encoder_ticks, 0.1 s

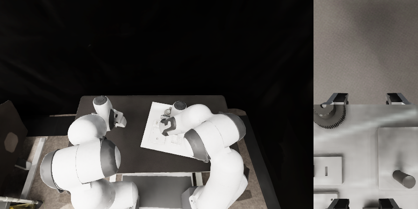R joints 35 18 -14 -143 15 161 67, 450 -103 80, 3 1 -100, -25 -97 -2, 30. L joints 4 -4 4 -151 0 147 67, 423 311 181, 0 0 -100, -24 -97 0, 39. Camera -81 49 1200, 54 -2 -84, -3 -100 1
2443,2256,1886,423,2220,3885,2807,30,2098,2005,2094,331,2053,3722,2810,39

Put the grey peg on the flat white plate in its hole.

2420,2245,1869,411,2203,3871,2773,32,2098,2005,2094,331,2053,3722,2810,40
